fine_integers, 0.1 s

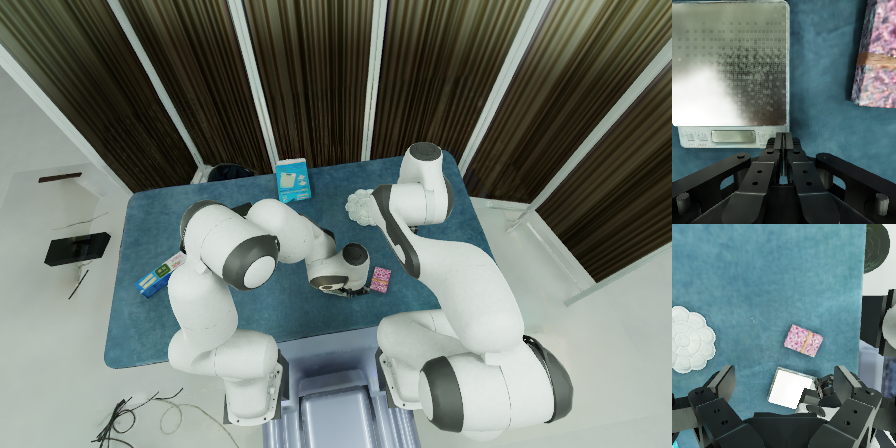R 324 -247 310, -1 0 -100, -100 -2 1, 84. L 223 -86 31, 0 1 -100, -28 -96 -1, 1. Camera -179 -17 1233, 50 -3 -87, -8 -100 -1
32356,-24666,31022,22367,-21976,-48,8396,22346,-8591,3102,-30964,4477,-37,129

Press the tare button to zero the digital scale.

34296,-20941,29964,22822,-21859,-344,4242,22367,-8558,3586,-31075,4497,141,2
